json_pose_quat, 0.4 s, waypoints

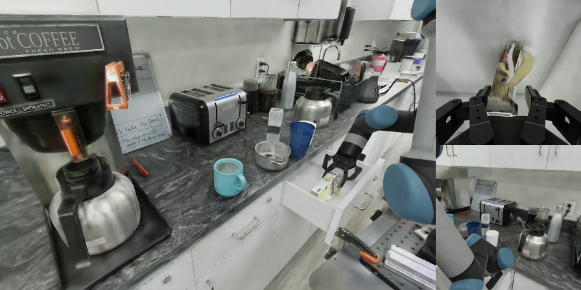R 372 -73 -106, -10 66 -74, -99 -16 -1, 48. Camera 47 639 425, 75 -44 -49, -52 -85 -2
{"arm": {"position": [0.372, -0.073, -0.106], "rotation": [0.235, -0.712, 0.603, 0.272], "gripper": 0.048}}

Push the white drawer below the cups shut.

{"arm": {"position": [0.372, -0.073, -0.019], "rotation": [0.235, -0.713, 0.602, 0.272]}}
